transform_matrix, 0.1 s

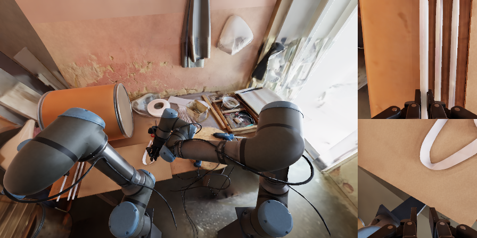R 306 231 146, -33 36 -87, 41 -78 -48, 20. L 259 777 55, 1 0 -100, 19 -98 0, 10. Camera -104 74 911, 69 0 -72, -1 -100 -1
right matrix: 0.849 0.408 -0.334 0.306 0.515 -0.778 0.358 0.231 -0.114 -0.477 -0.872 0.146; gripper: 0.020
left matrix: 0.982 0.190 0.008 0.259 0.190 -0.982 0.000 0.777 0.008 0.001 -1.000 0.055; gripper: 0.010

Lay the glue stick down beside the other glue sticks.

right matrix: 0.873 0.458 -0.164 0.420 0.486 -0.798 0.357 0.181 0.033 -0.392 -0.919 0.116
left matrix: 0.981 0.191 0.007 0.259 0.191 -0.982 0.001 0.777 0.007 0.000 -1.000 0.054; gripper: 0.000
